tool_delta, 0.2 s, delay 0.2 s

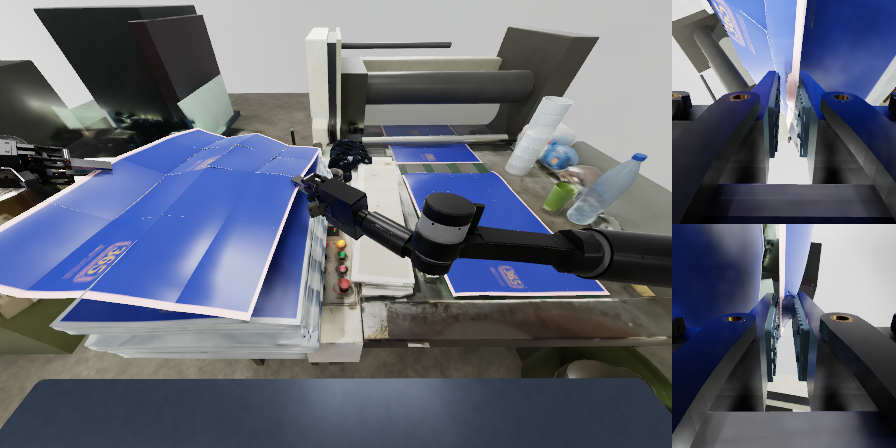R -91 317 461, -67 12 74, -16 -99 2, 9. L -552 282 476, 67 42 61, -56 83 4, 9. Base. Camera 647, 0 70 71, 100 1 0

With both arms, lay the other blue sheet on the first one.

R500500498500500500491 L500501498500500500491
